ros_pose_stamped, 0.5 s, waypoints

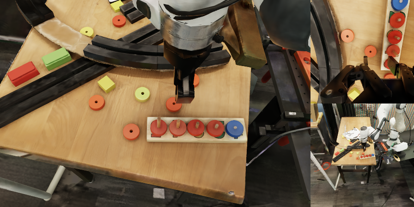R 470 123 98, -3 -1 -100, -1 100 -1, 41. Camera 519 388 544, 0 -46 -89, -100 -1 0
pose: {position: {x: 0.4705, y: 0.1227, z: 0.0975}, orientation: {x: 0.004, y: -1.000, z: 0.006, w: 0.013}}
gripper: {position: 0.0409}

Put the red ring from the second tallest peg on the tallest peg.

pose: {position: {x: 0.4728, y: 0.1739, z: 0.0582}, orientation: {x: 0.000, y: -1.000, z: 0.002, w: 0.005}}
gripper: {position: 0.0543}
